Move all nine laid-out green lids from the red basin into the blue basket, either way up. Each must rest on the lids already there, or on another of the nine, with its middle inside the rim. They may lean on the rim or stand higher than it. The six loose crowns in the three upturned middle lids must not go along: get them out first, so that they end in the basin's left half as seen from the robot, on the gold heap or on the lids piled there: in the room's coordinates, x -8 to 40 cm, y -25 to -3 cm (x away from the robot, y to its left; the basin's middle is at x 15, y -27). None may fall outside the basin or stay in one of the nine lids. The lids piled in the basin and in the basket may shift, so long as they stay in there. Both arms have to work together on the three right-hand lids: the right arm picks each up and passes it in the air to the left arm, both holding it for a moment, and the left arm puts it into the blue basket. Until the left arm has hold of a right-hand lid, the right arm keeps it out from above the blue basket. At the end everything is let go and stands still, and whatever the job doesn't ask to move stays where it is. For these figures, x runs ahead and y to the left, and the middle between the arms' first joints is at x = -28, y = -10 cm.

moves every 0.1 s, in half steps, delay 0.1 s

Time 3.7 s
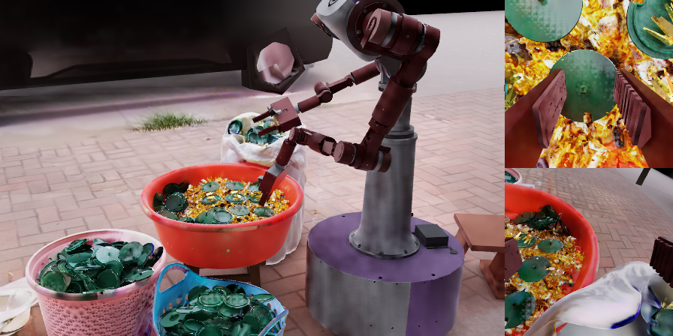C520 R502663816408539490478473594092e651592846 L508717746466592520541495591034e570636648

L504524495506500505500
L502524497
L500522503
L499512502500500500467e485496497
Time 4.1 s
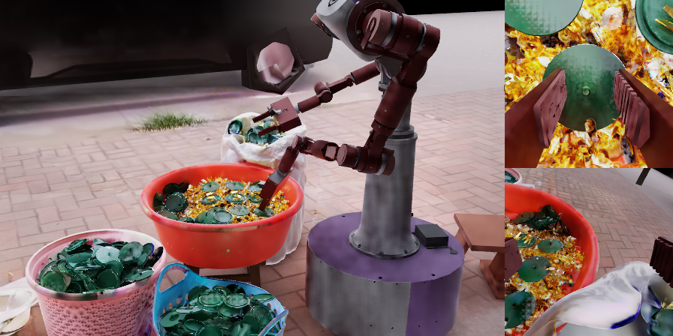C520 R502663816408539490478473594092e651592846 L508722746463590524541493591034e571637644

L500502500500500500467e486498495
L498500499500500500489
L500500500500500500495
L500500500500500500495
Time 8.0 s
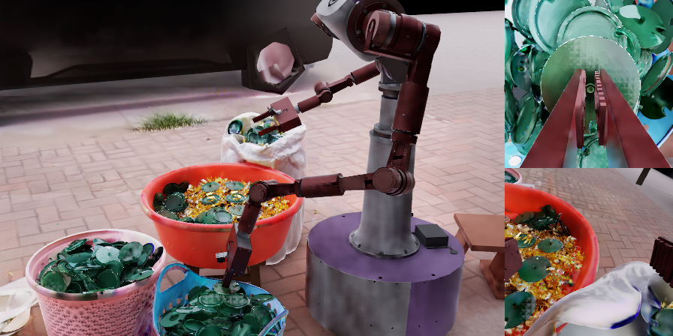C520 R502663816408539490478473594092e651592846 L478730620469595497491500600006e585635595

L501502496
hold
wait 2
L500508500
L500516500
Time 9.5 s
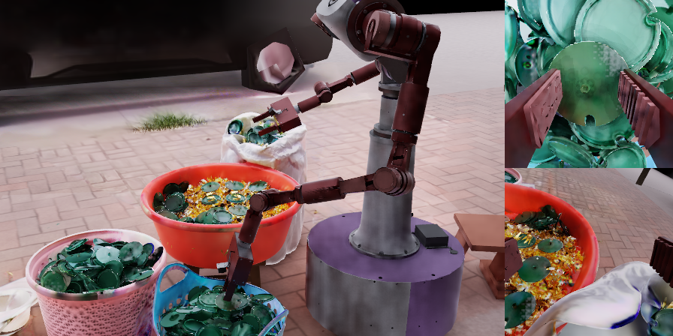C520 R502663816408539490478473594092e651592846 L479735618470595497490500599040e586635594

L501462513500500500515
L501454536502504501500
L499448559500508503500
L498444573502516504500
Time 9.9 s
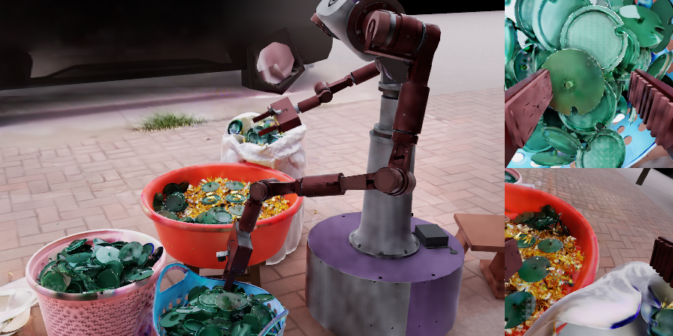C520 R502663816408539490478473594092e651592846 L478725625469595498493500600055e586635595

L500440582502522504500
L501438583502522504500
L500438584504522505500
L499438583504522505500
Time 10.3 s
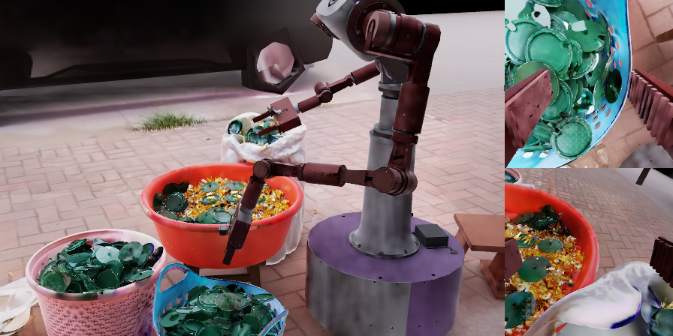C520 R502663816408539490478473594092e651592846 L479712643466594505510498600055e585636596

L497436585504522505500
L497438585501522506500
L499438583501522506500
L499436586504522505500
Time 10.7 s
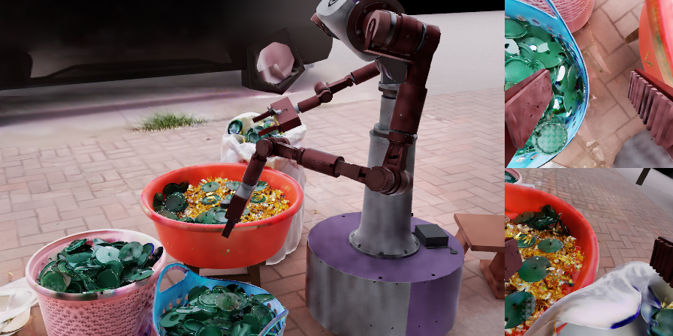C520 R502663816408539490478473594092e651592846 L479699661464592512527498596055e581636600

L499436586504522505500
L497446572502518504500
L497456558502514504500
L499476532500508503500
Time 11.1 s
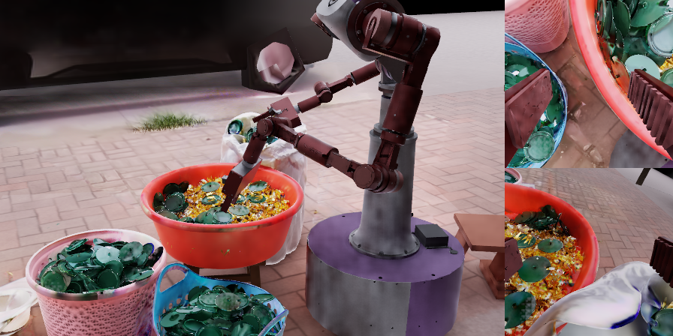C520 R502663816408539490478473594092e651592846 L478688676463591519539497592055e576636604

L500494507
hold
hold
L501506516501500498500e494500505
L506522559505502496500e477500521
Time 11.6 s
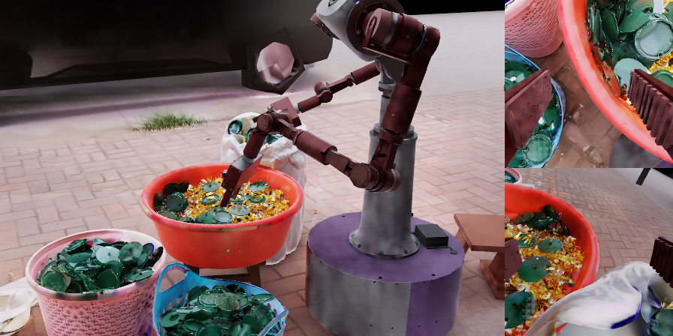C520 R502663816408539490478473594092e651592846 L478686679463591520541497591055e573636606

L512538613506502495500e458498541
L522552650506502492500e438492561
L530562668505504494500e427486576
L532562670501504496500e423478585
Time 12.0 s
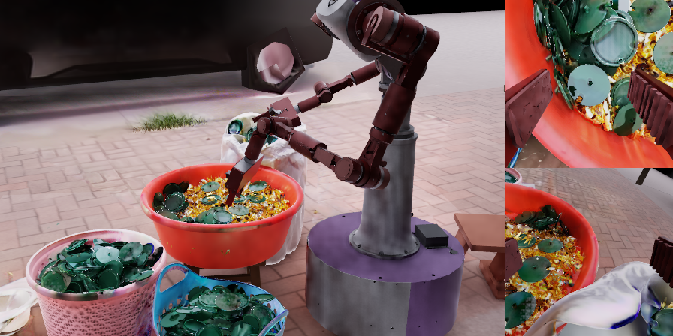C520 R502663816408539490478473594092e651592846 L483697709468591525542490590055e562634618

L529564650e424472590
L519560626495502504500e431466588
L509552596492500507500e441464581
L497538572493500510500e452466572
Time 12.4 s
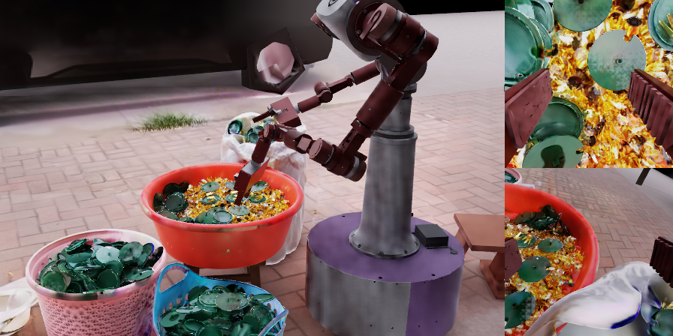C520 R502663816408539490478473594092e651592846 L488711737468592522542493591055e548629635

L489524549496500509500e467472552
L488512526498498506500e480482530
L497504508e495494511
hold
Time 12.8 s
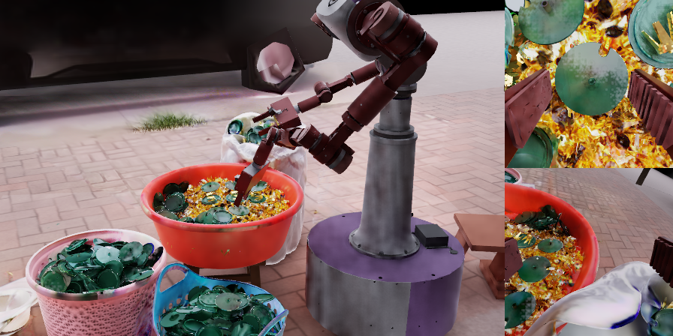C520 R502663816408539490478473594092e651592846 L486714744463591520541496591055e542624643

hold
hold
hold
L498510503500500500477
L495520504500500500477
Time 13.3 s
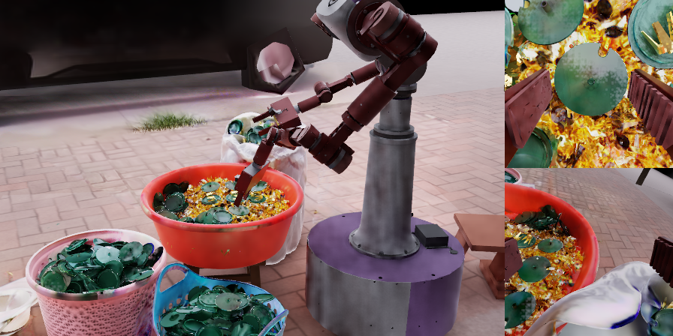C520 R502663816408539490478473594092e651592846 L486714744463591520541496591048e542624644

L495522504500500500492
L495522504
L496520505
L498520503
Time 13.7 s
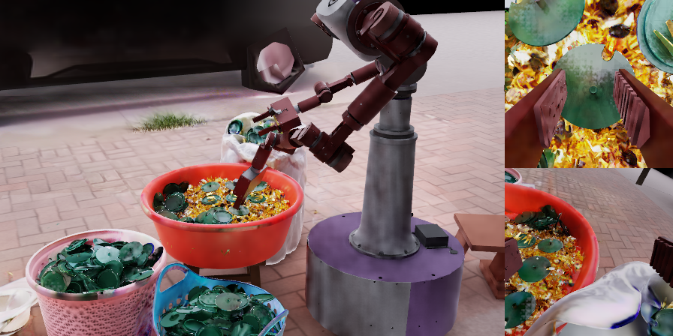C520 R502663816408539490478473594092e651592846 L484719744463591520541496591033e543624647

L499512502500502500467
L500504500500500500467e492496497
L500500500500500500490
hold
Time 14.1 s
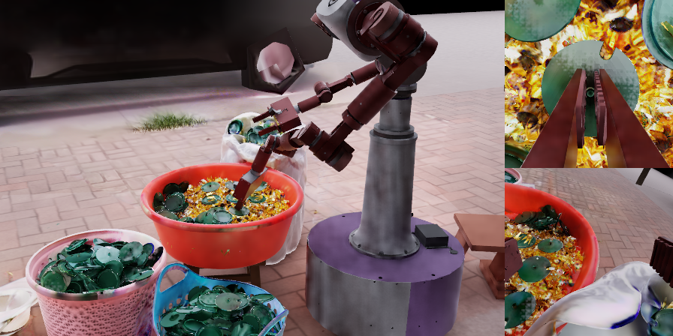C520 R502663816408539490478473594092e651592846 L485721745463591520541496591005e543624648

hold
hold
L501480496
L500458490
L500448463500496500496
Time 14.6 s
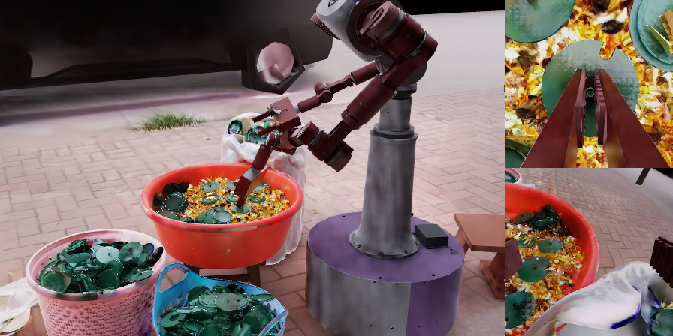C520 R502663816408539490478473594092e651592846 L486716746464591522542495591005e542624644

L501444441500492500496
L499444420499488502496
L502440410499484502496
L504440406497484500496
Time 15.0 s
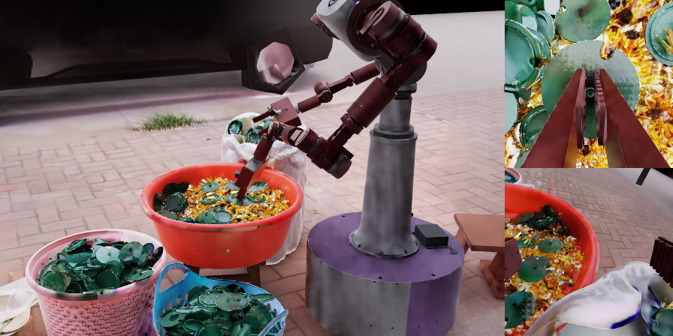C520 R502663816408539490478473594092e651592846 L486704730462591517534496594006e540624630

L501442407497484500496
L503440408497484500496
L503440408497486500496
L503442405499484502496
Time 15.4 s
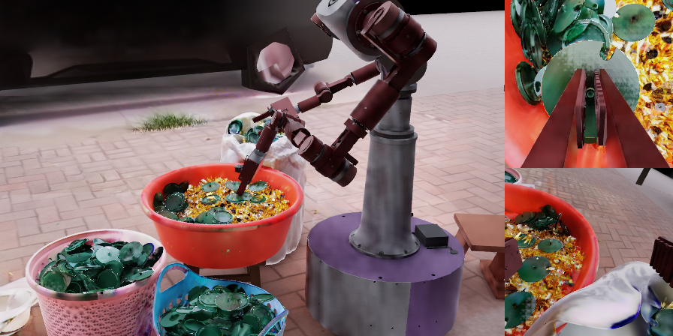C520 R502663816408539490478473594092e651592846 L487692712460591512524498597006e542624616

L501440407500484500496
L502448422498488499496e504486444
L501458434497488500496
L500478466499494502496
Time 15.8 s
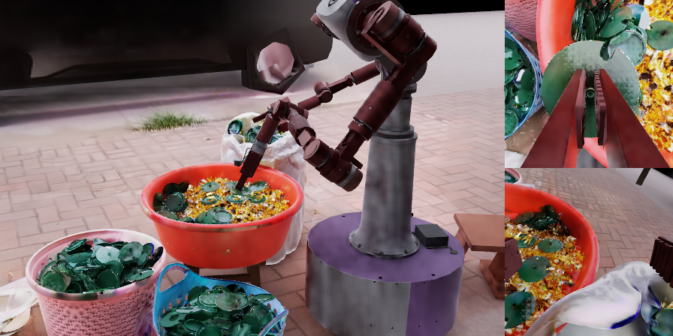C520 R502663816408539490478473594092e651592846 L487680694458591506513499599006e543623603

L500496493
hold
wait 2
L490510490501498498496e506502495
L463540463501496496496e521508485
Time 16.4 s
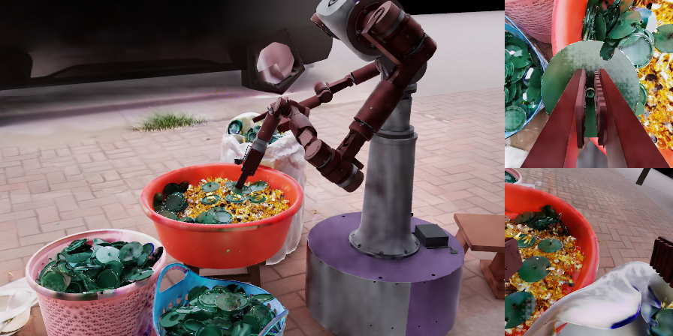C520 R502663816408539490478473594092e651592846 L486679691458591506511499599006e546623599

L435576420502492491496e537512473
L419606374501488488496e553516465
L417628330501484488496e564518460
L437642292500482490496e571516458
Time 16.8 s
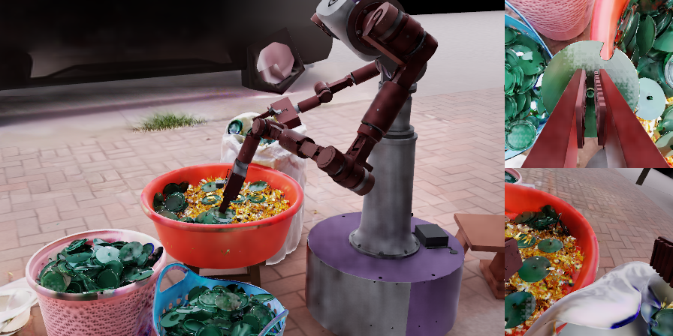C520 R502663816408539490478473594092e651592846 L471697671463593504505498600005e553625594

L462636271499482492496e571512458
L489620279499482494496e564508463
L509592315498484496496e551504471
L517558386498492496496e530502482
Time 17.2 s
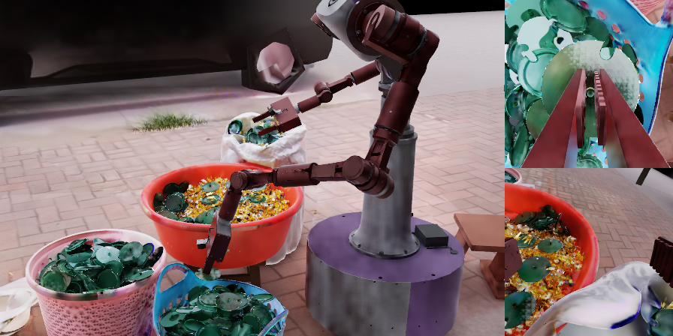C520 R502663816408539490478473594092e651592846 L464724624468595498493500600005e566627586

L509522457e512500494
L501502496
hold
hold
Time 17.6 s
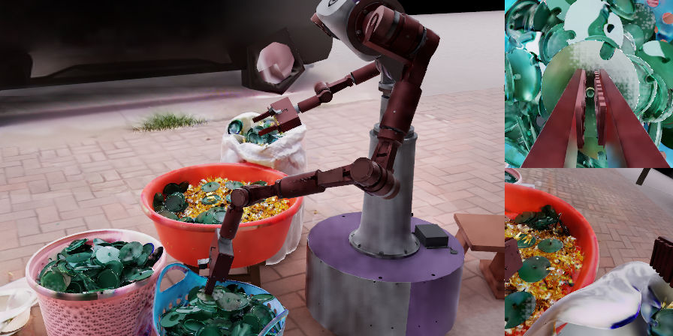C520 R502663816408539490478473594092e651592846 L466729613470595497490501600006e569627584

hold
L500508500
L500516500
L500516500
L500514500
L500508500500500500536
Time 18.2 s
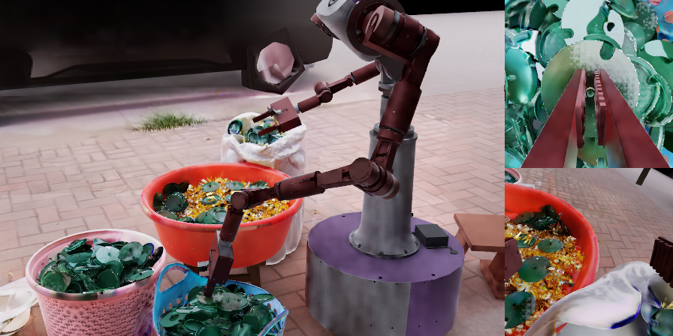C520 R502663816408539490478473594092e651592846 L465731613469595497490500600006e569628585

L500502500500500500536
L499500502500500500518
hold
hold
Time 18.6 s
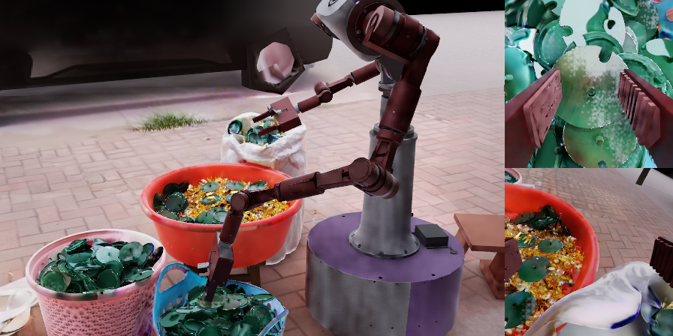C520 R502663816408539490478473594092e651592846 L466732613470595497490500600040e569628585

hold
L502480507500500500515
L502462514500500500515
L504456538500504500500
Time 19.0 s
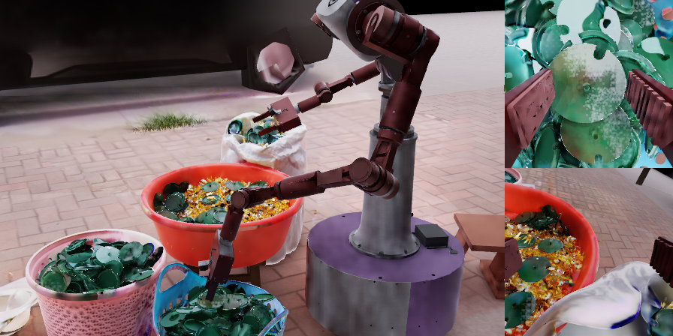C520 R502663816408539490478473594092e651592846 L466730616470595498491500600053e569628585

L507452562502508501500
L506446579503514500500
L508442588504520501500
L509442589504522501500
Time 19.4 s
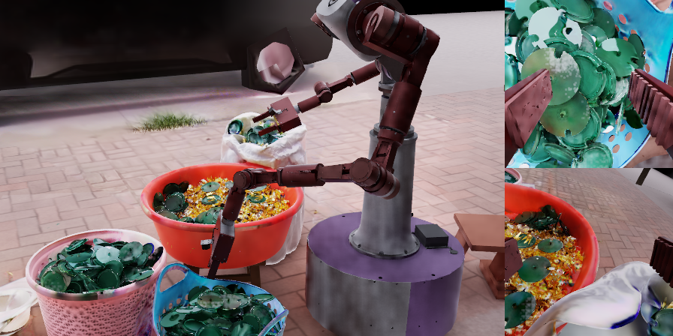C520 R502663816408539490478473594092e651592846 L467719628469595501498499600055e569628585

L508440590504524501500
L508442590503522500500
L507440589504522501500
L507440589504522501500
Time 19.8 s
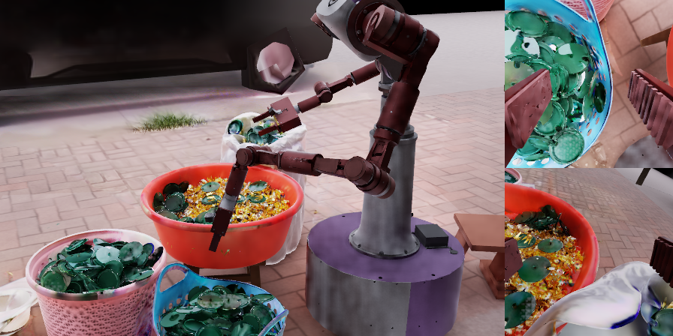C520 R502663816408539490478473594092e651592846 L469706647470595509516496599055e566628588

L507442589503522500500
L507440592504524501500
L507438589504522501500
L506448576504518501500
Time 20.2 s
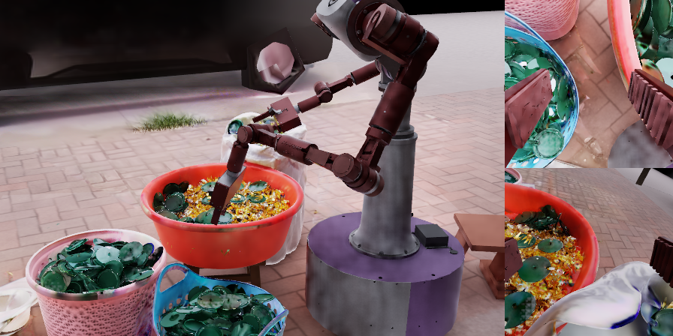C520 R502663816408539490478473594092e651592846 L471693667472595517532493594055e559627592

L506458564503516502500
L504478532500508500500
L500494507
hold
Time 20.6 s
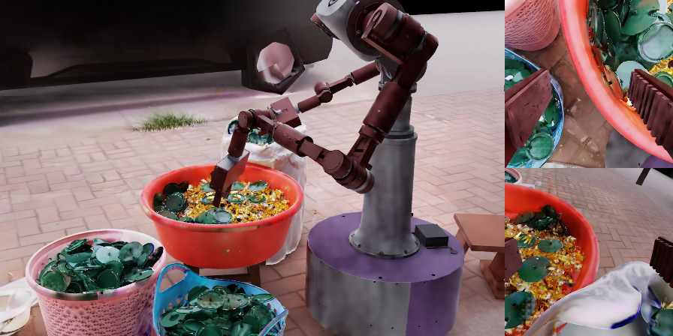C520 R502663816408539490478473594092e651592846 L472686678474594521541492591055e554627597

hold
hold
L495504506e499502504
L487514525e491504523
L480526547503498500500e485506544
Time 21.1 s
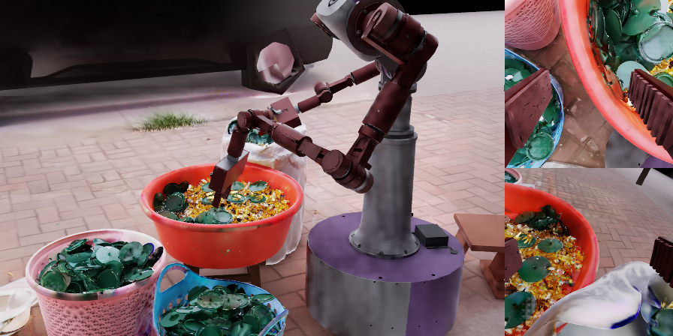C520 R502663816408539490478473594092e651592846 L471687680474594521541491591055e553627600

L474536573e477508565
L471544590502498497500e472506586
L470544605e469502599
L472544613501498498500e471496608
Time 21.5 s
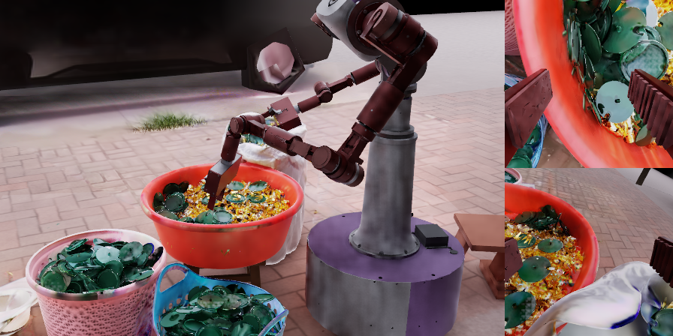C520 R502663816408539490478473594092e651592846 L466695695475594522539489591055e548628613

L479540623e475490615
L484534620e479484616
L493526618e483478614
L498518610499502502500e489474606
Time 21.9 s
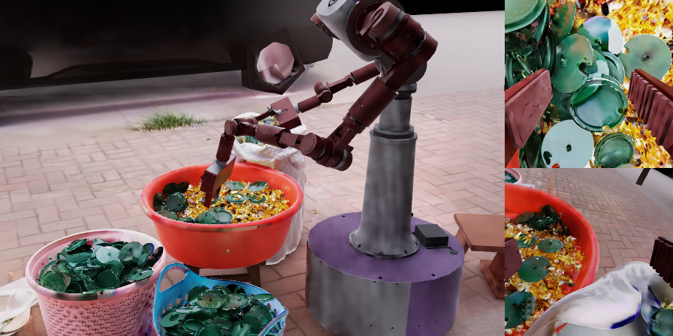C520 R502663816408539490478473594092e651592846 L461704720475594522538489592055e543626637

L501512593498504503500e493472591
L504506580e498474578
L503502557497502500500e499478559
L504498532e500486534
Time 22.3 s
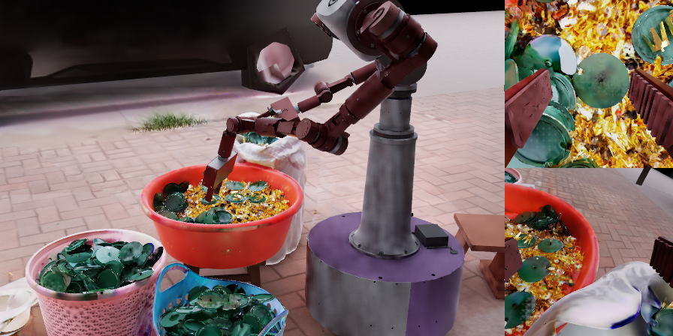C520 R502663816408539490478473594092e651592846 L461706740475594521541491591055e542621655

L501498513e500496510
hold
hold
hold
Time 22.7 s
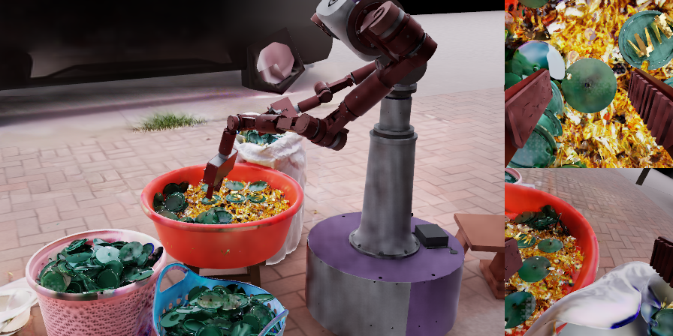C520 R502663816408539490478473594092e651592846 L461706742474594521541491591055e542619659

hold
L500512500500500500477
L502522501500500500477
L503524500500500500492
L503526500e488492493
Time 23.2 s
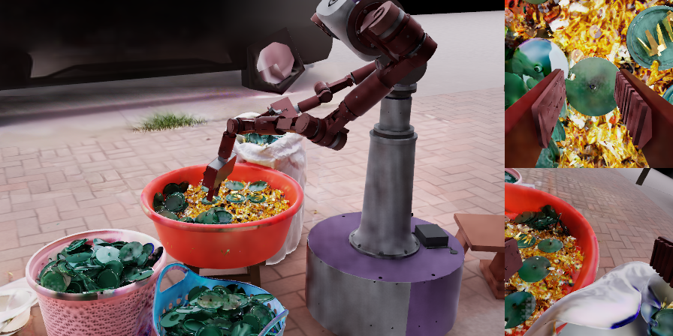C520 R502663816408539490478473594092e651592846 L461709741474594521541492591034e541618660

L502526501e485490494
L500524497
L500524500
L502526501
